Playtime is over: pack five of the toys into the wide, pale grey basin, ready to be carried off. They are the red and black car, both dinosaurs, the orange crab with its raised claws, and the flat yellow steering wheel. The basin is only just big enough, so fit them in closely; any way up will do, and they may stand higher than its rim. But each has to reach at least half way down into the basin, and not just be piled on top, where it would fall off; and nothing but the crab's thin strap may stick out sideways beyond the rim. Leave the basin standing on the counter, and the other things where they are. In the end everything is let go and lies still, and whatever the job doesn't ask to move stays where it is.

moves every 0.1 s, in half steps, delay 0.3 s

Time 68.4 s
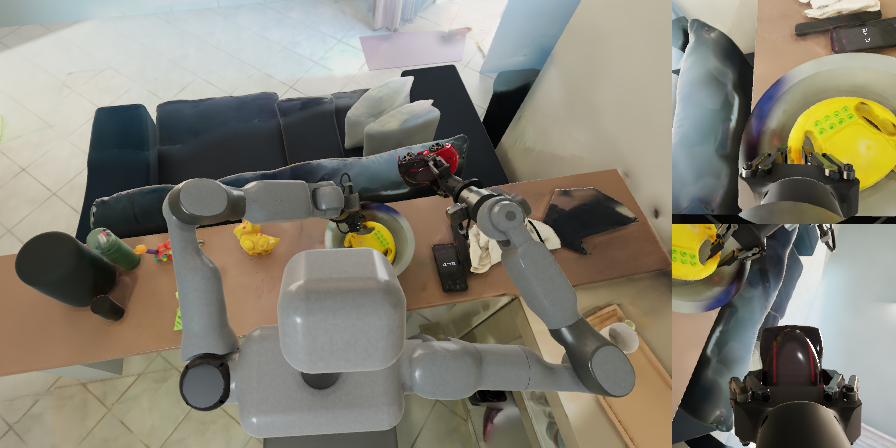C562 R561723412465551579458416535082e632710275 L526786399547585522511519402022e422674352

L496510502
L496508502
L496508502
L496506502
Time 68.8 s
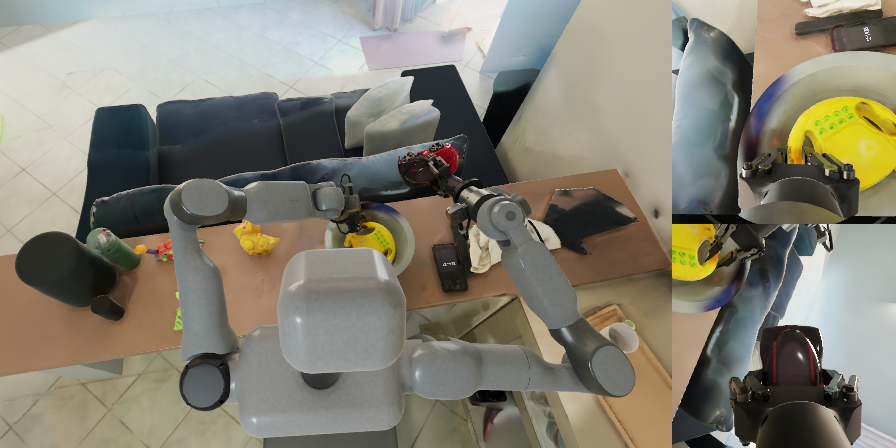C562 R561723412465551579458416535082e632710275 L526787399547585522511519402022e423675353

L498504502
hold
hold
hold
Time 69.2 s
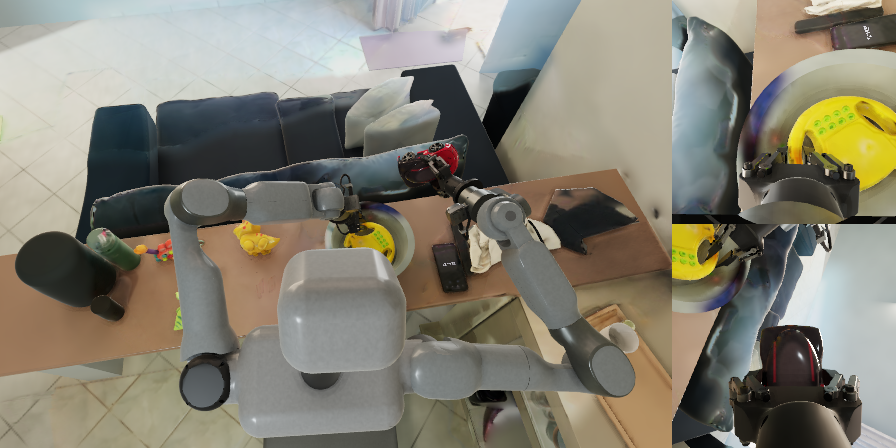C562 R561723412465551579458416535082e632710275 L526787399547585522511519402022e423675353

hold
L500500500500500500514
L500500500500500500514
L500500500500500500512
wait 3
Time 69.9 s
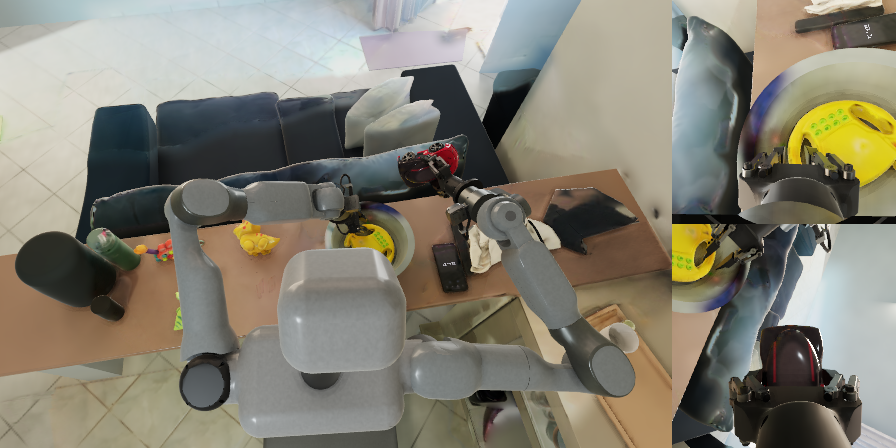C562 R561723412465551579458416535082e632710275 L525787399547586522511519402032e423675353

hold
L494490497
L490478495
L485460492
L483448488
L483430488
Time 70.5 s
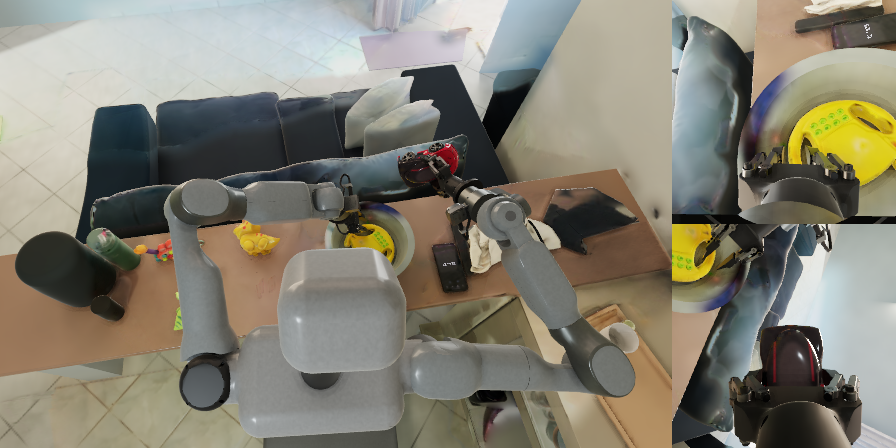C562 R561723412465551579458416535082e632710275 L525787399547586522511519402034e422675352

L485418488
L491408491500500498540
L493410491500500498540e494432461
L493410491500500500540e501428456
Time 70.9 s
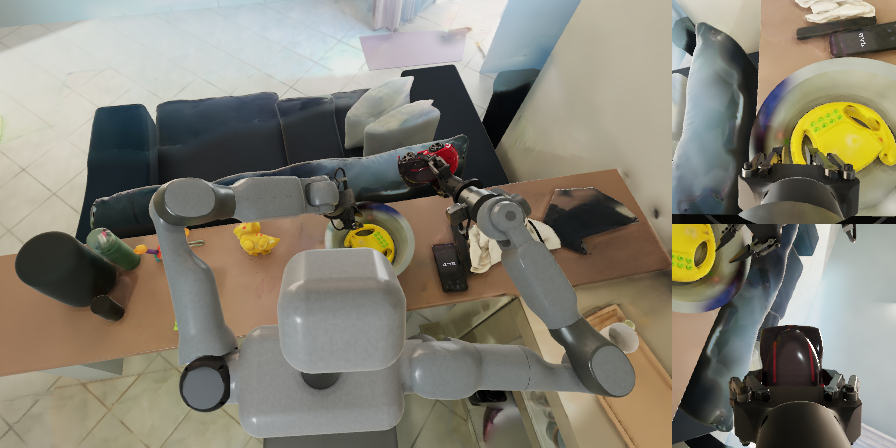C562 R561723412465551579458416535082e632710275 L521776398546586522511519402034e418667348

L489412495500500502526
L489412493500500500514
L490408495500500498506
L492408495e506438448
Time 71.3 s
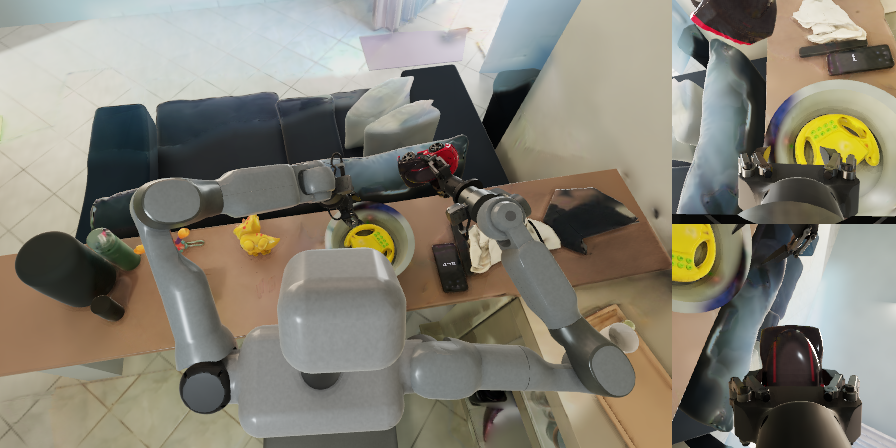C562 R561723412465551579458416535082e632710275 L519758396547586522512518402079e416655341

L492408497e514434443
L492444503
L498480504
hold
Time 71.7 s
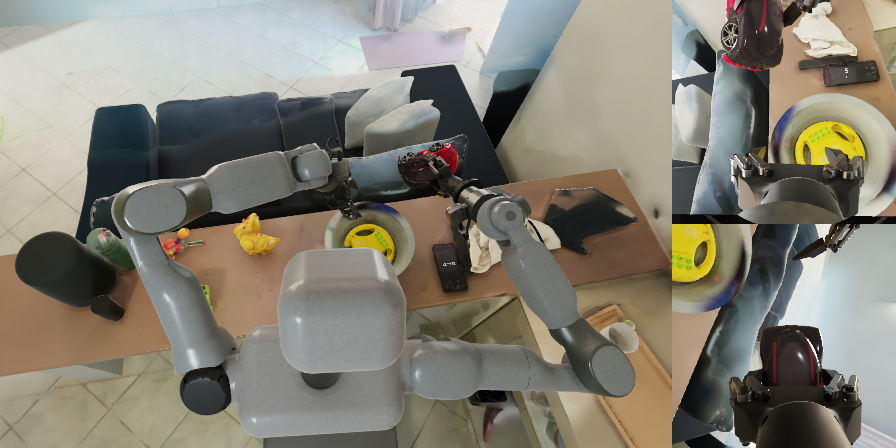C562 R561723412465551579458416535082e632710275 L517741394547586521511517402089e415646333

hold
hold
hold
hold
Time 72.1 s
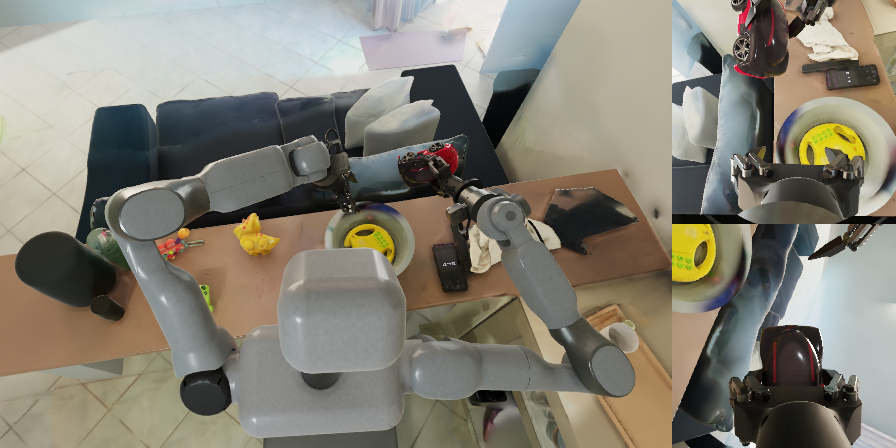C562 R561723412465551579458416535082e632710275 L516736395547586522512519402089e416642329

L486510498500502504500e498500498
L446540500498506514500e496500498
L392578498497510530500e492500497
L342604491493512542500e490500495
L305612477489514549500e489498495
L281608464484514553500e487498493
L278590453480514552500e487500493
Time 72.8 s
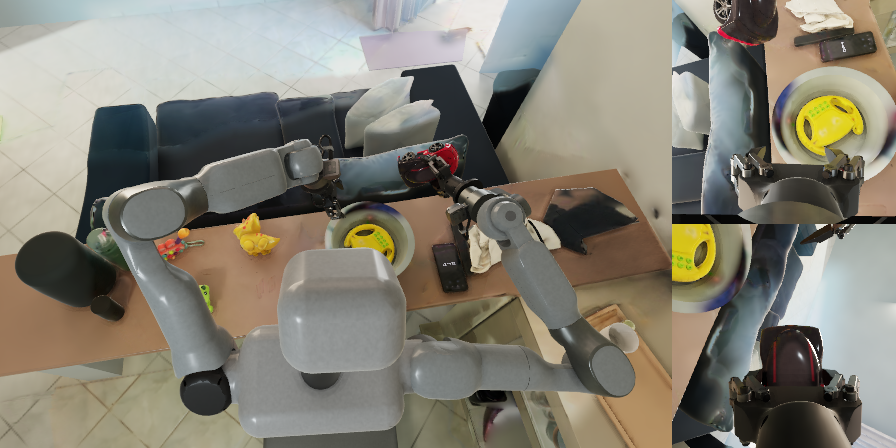C562 R561723412465551579458416535082e632710275 L501747394535592518503518402089e415642329

L297566447481510548500e489500495
L336542454484508536500e490498495
L399522469487504523500e494498495
L457506487495500510500e498500500
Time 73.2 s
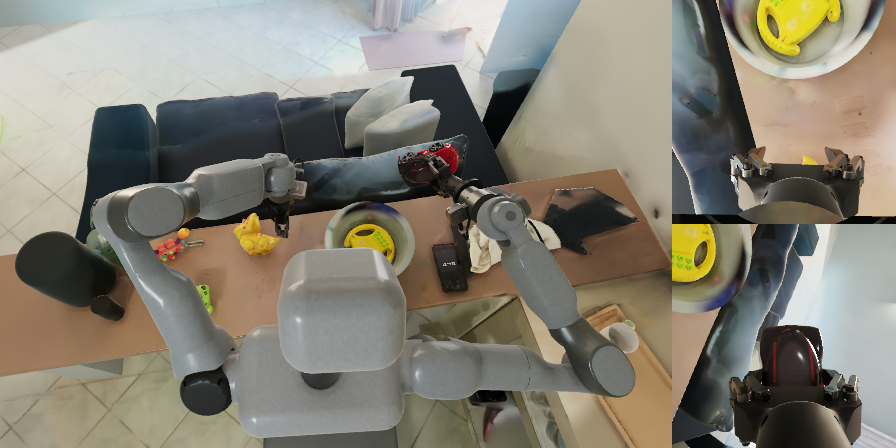C562 R561723412465551579458416535082e632710275 L458767387500600504488504401089e413642328

L492500499
hold
hold
hold
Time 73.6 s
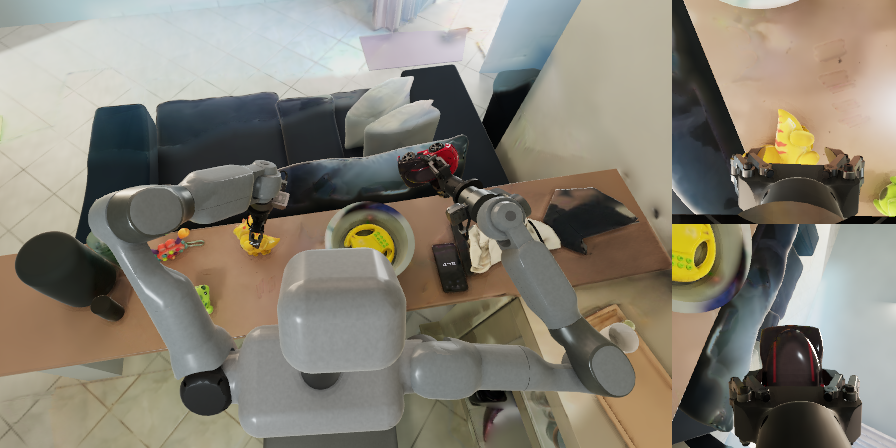C562 R561723412465551579458416535082e632710275 L441772381486599497485495401089e412642328

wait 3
R490504499498500502490e500500504
R466514498495496508490e501496512
R432528495490490515490e502492522
R405542490486488521490e500486534
R389554484483488522490e499480542
R380564477479488524490e499472548
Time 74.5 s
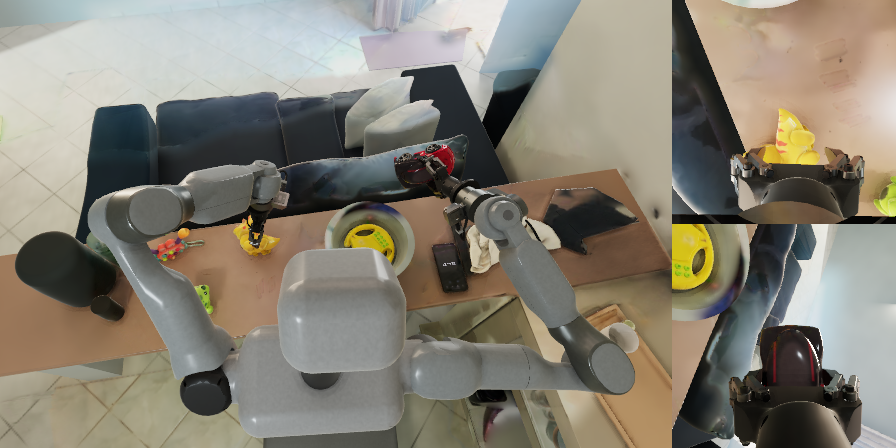C562 R557725412462551577461415537082e632710277 L441771381486599498485496401089e412642328

R387578469473490523490e496466552
R399590463468494521490e494458552
R420592461468500517490e493450549
R444584464471506511490e489444543
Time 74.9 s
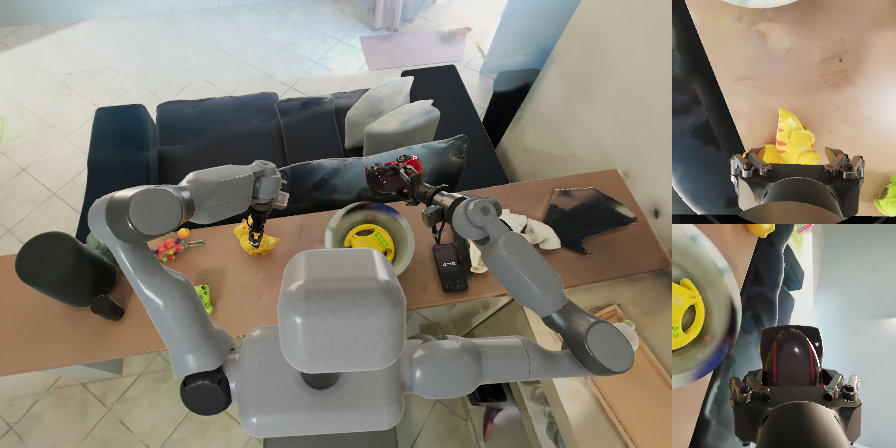C562 R536735409448552568474415545082e632705285 L441771381486599498485496401089e412642328

R467584466471510507490e488444537
R489586469474512503490e489446531
R509580473476514499490e487450523
R519566476480514498490e490458515
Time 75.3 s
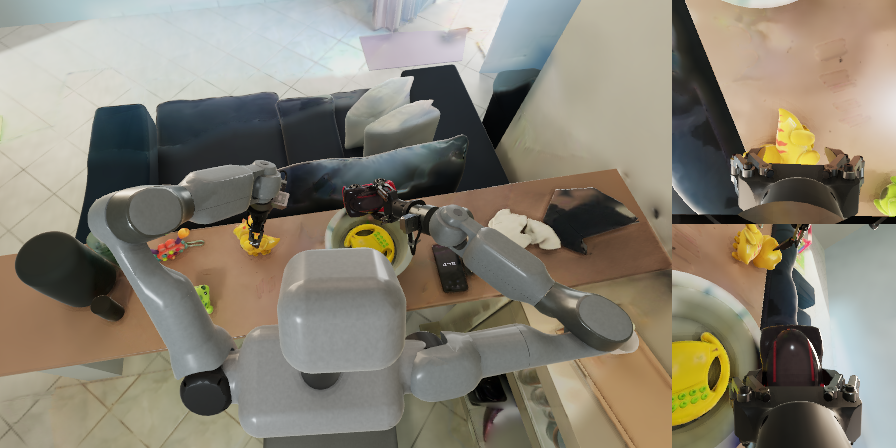C562 R522753402443559557486425564082e630697293 L441771381486599498485496401089e412642328

R520548482486512496490e491466509
R513530487492506497490e493478505
R505512494e498490504
hold
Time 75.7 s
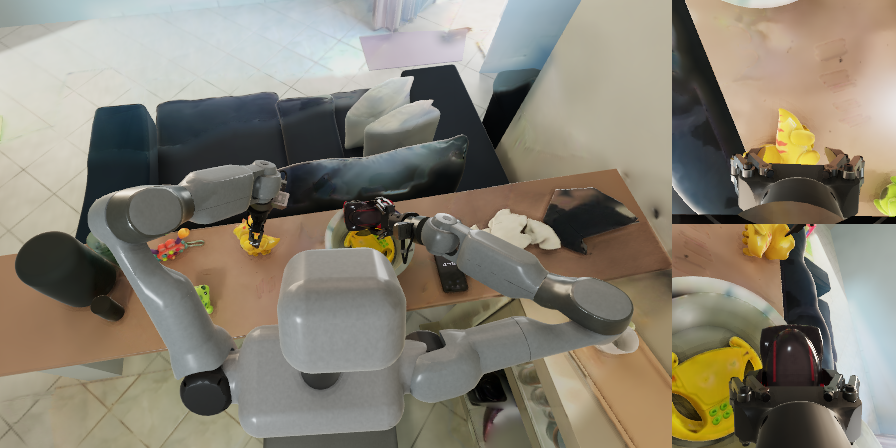C562 R524768397448567553494436576082e628688298 L441771381486599498485496401089e412642328

hold
hold
hold
hold
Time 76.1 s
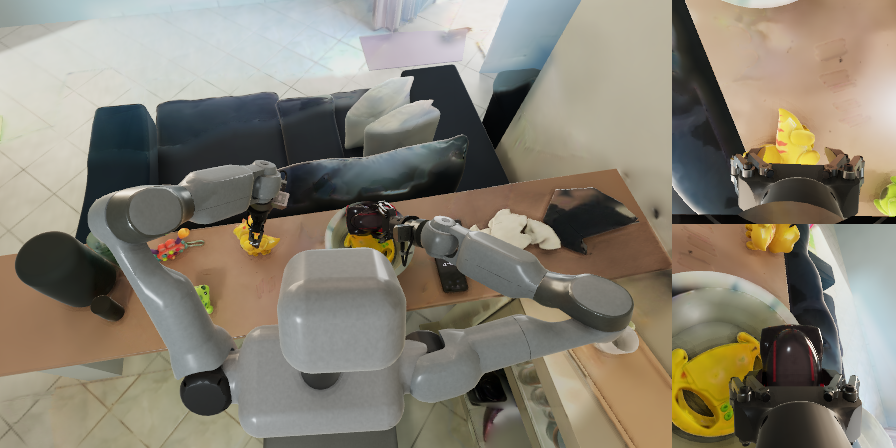C562 R525770396449569552495438578082e628686298 L441771381486599498485496401089e412642328

hold
R502502500
R502506500
R502510502498500500490
R502512500
R502512500496500500490
R500510500
R502512500498500500490
R500512498498500502490
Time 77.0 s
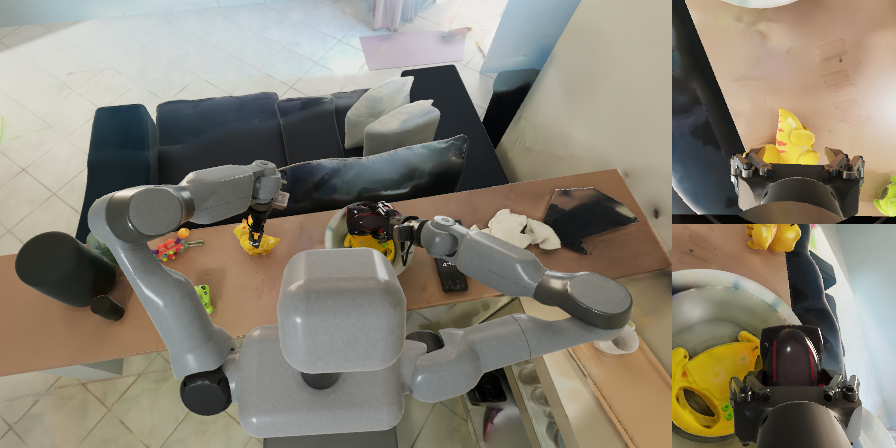C562 R525772396449569551495439579082e627685299 L441771381486599498485496401089e412642328

R500508500
R500508500
R500510500
R500510498
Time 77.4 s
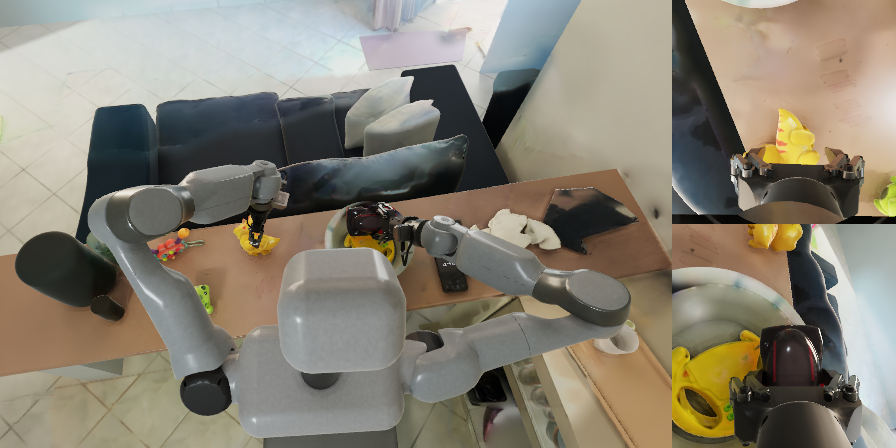C562 R525774396449570550495440579082e627685300 L441771381486599498485496401089e412642328

R500512498
R500512500
R502514498
R502512498
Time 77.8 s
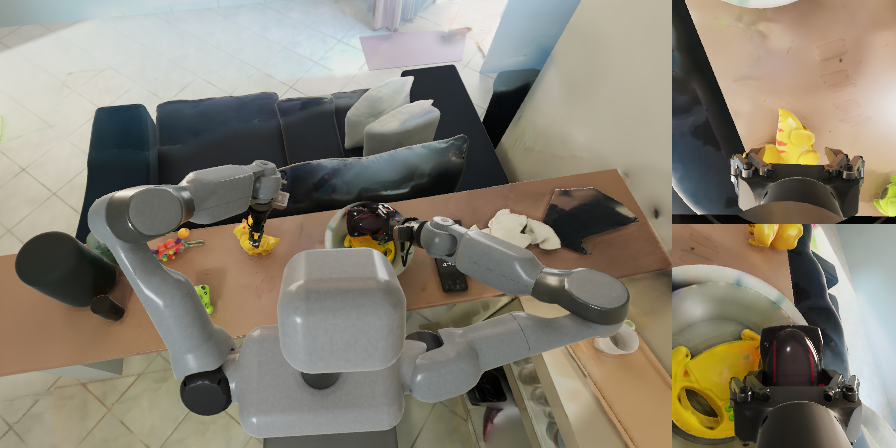C562 R525775396448570550495440580082e627685301 L441771381486599498485496401089e412642328

R502514498
R500500500
R500500500500500500490
hold
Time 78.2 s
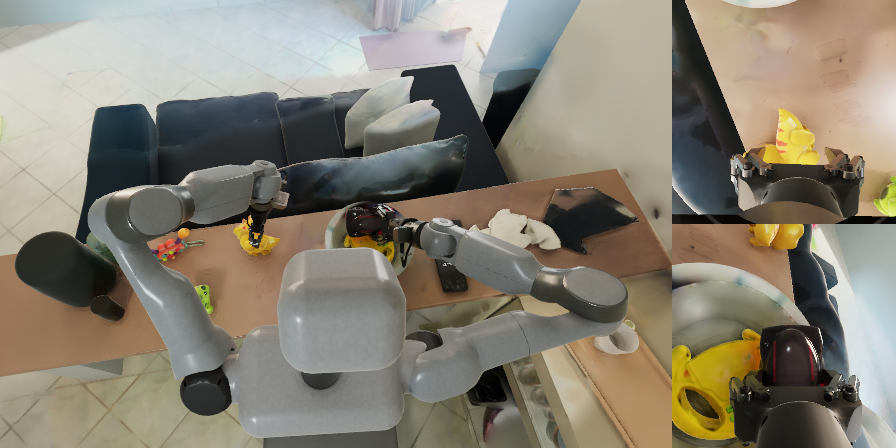C562 R525776396448569550496439579082e627685301 L441771381486599498485496401089e412642328

hold
R500504498
R500504498
R500502498500500500514
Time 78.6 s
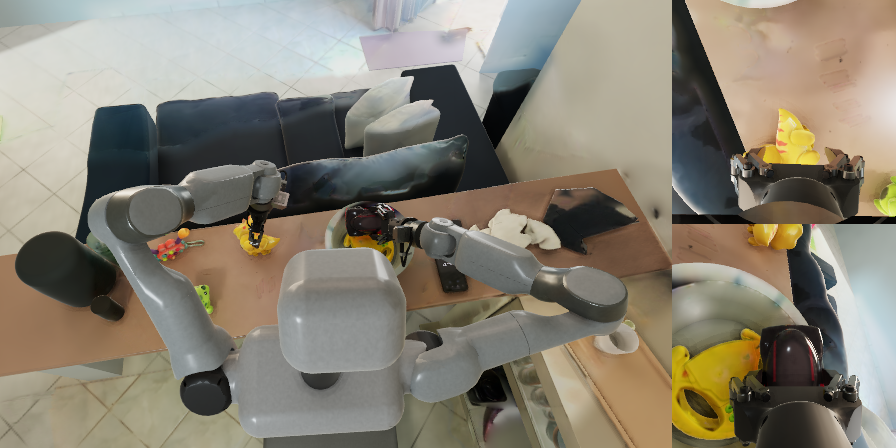C562 R524776397448569551496439579082e626685302 L441771381486599498485496401089e412642328

R500502498500500500509
R500502498500500500507
hold
hold
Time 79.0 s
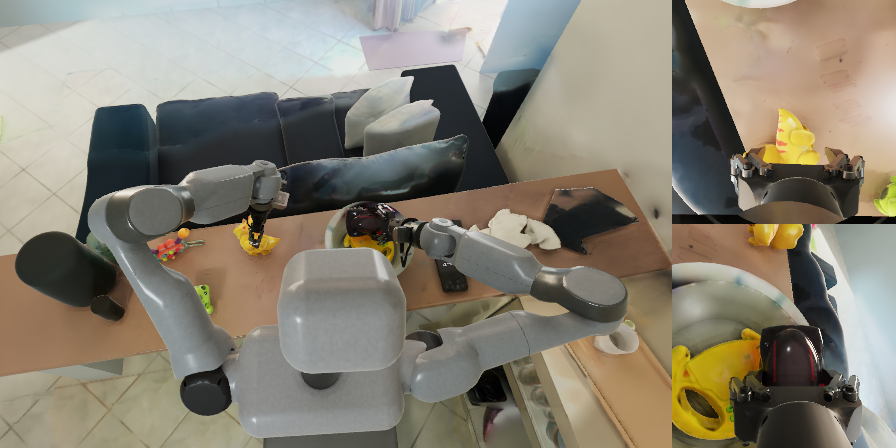C562 R525776397448569551496439579084e627685302 L441771381486599498485496401089e412642328

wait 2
R505490494
R509480491
R515460490
R520450486
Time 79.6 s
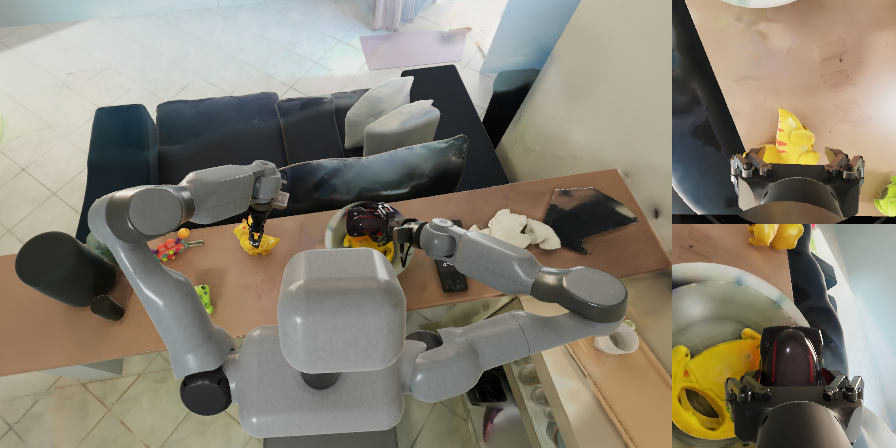C562 R525776396448569550495439579089e627686300 L441771381486599498485496401089e412642328

R522430484
R511446493
R495464508505502507500
R498492504
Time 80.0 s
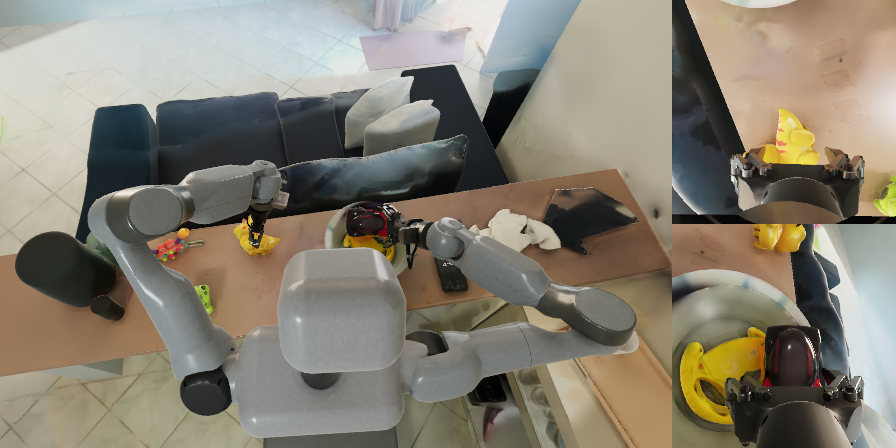C562 R529771392449571549494440580089e630693292 L441771381486599498485496401089e412642328

hold
hold
hold
hold
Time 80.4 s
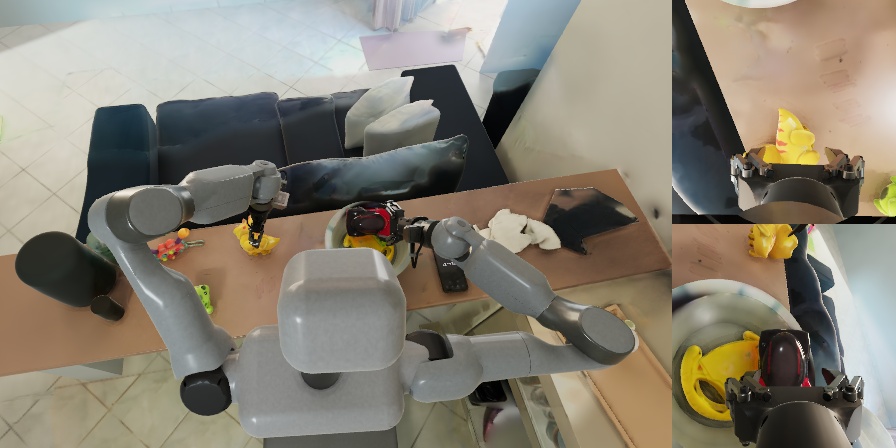C562 R529765392448569551496439579089e632701287 L441771381486599498485496401089e412642328

R500486500
R498474498
R496446500
R496428500
R498402504
R497388506
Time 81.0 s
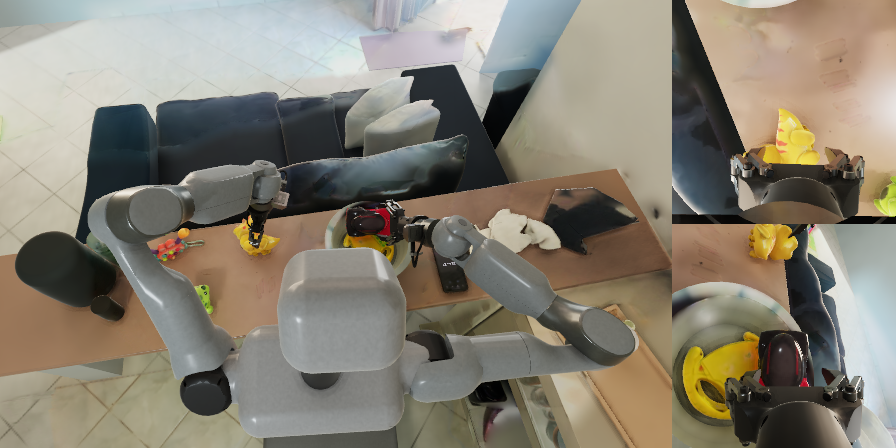C562 R529762391449570550495440580089e632702286 L441771381486599498485496401089e412642328

R501398510
R505418511
R503456506
R503480506
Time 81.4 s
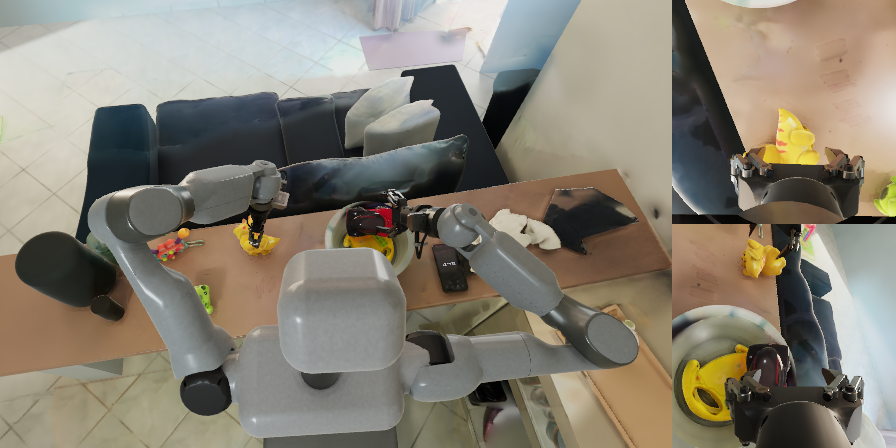C562 R528745390448569549496440580089e632700286 L441771381486599498485496401089e412642328

R502496502
R502496502
R502496502
R502498502
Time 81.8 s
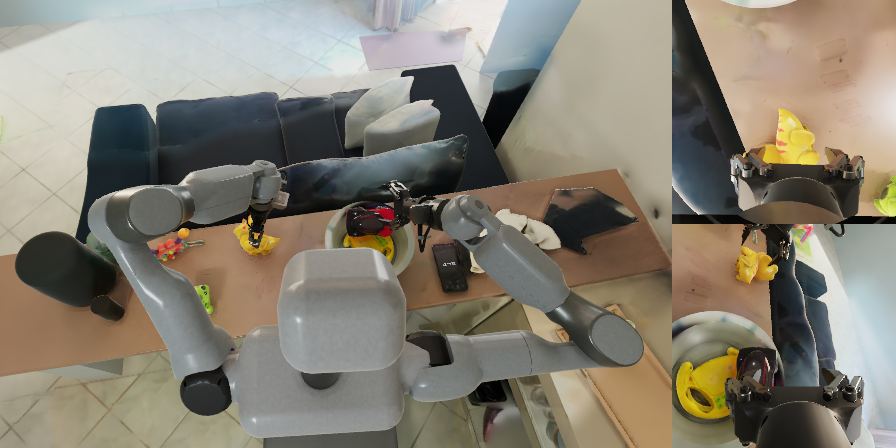C562 R529738391448569550495439579089e631696287 L440771381486599498485496401089e412642328

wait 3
R517466510e498490500
R546388519498502498500e496462500
R562314519502502498500e492440497
R549318513508500501500e492444495
R523402507506500501500e494472495
R508474503
hold
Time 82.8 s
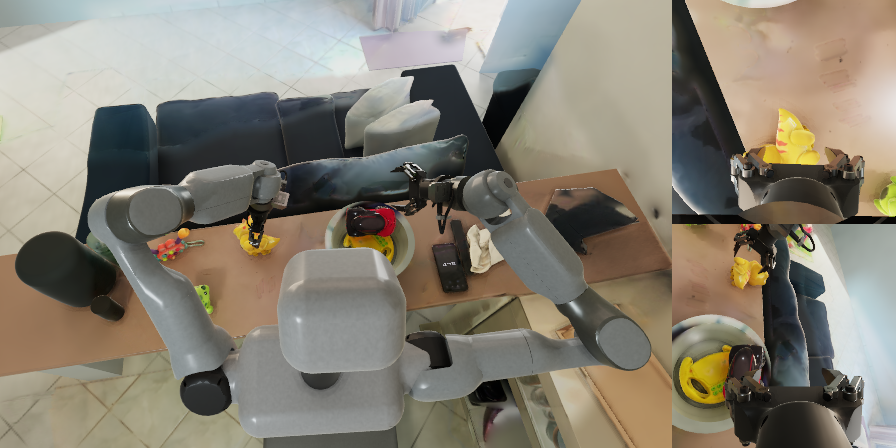C562 R537715392448570549495440580089e631690287 L440771381486599498485496401089e412642328

R500504500
hold
hold
hold
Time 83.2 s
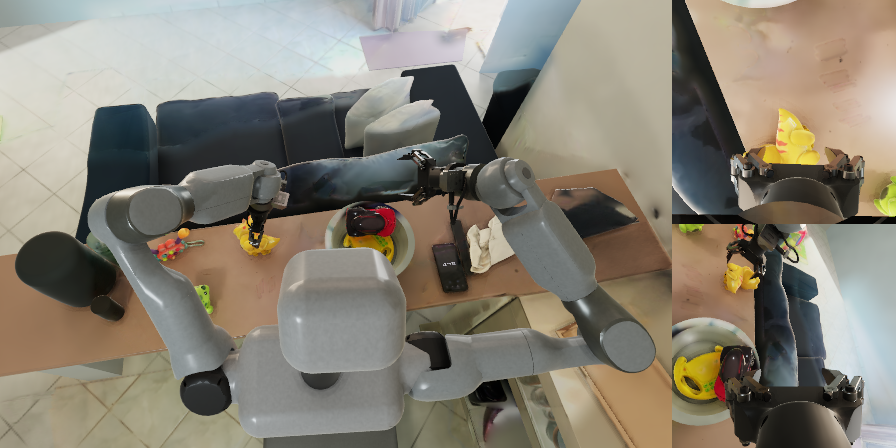C562 R539707393448569550495439579089e630687286 L440771381486599498485496401089e412642328

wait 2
L500512500
L500524498
L501532494500500498500
L499532494
L499522494
L498522496
L496528498502500500500
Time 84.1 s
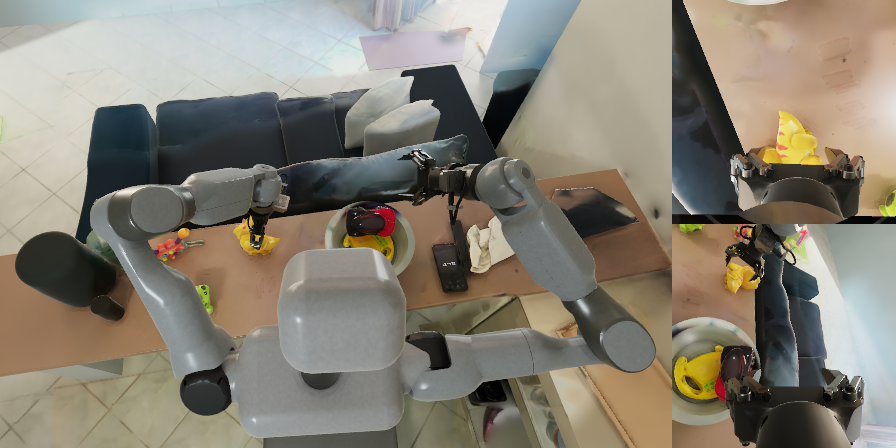C562 R539708393448569550495439579089e630687286 L441775382487599499485497401089e411644329

L496532496
L495532493
L496532498
L494528497
